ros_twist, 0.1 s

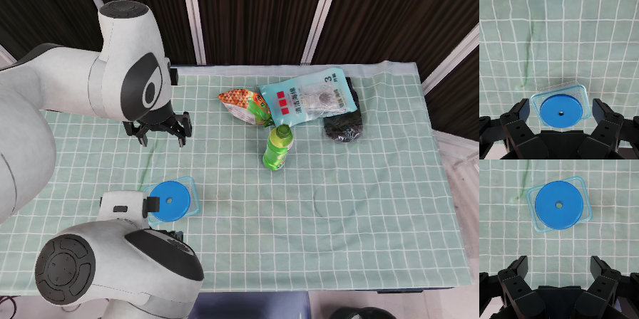R 258 167 193, 22 1 -98, 9 -100 1, 78. L 476 183 191, -21 1 -98, 8 -100 -2, 78. Camera 192 -10 842, 37 1 -93, 8 -100 2

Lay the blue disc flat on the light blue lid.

finished: true
